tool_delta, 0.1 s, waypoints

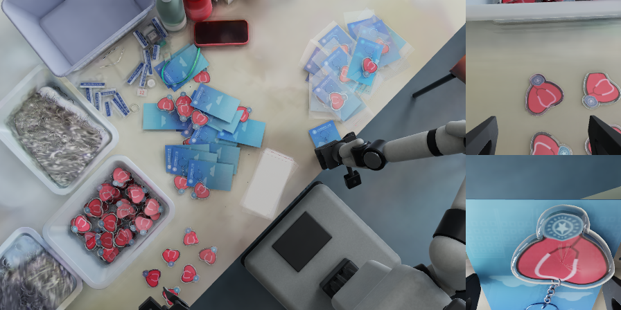R 302 1520 136, -11 96 24, -91 0 -42, 79. L -196 1398 -282, -47 73 49, 73 0 69, 60. Camera 1536, 0 100 7, 100 0 0

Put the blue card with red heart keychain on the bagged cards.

R501500496500500500497 L500500500500500500502
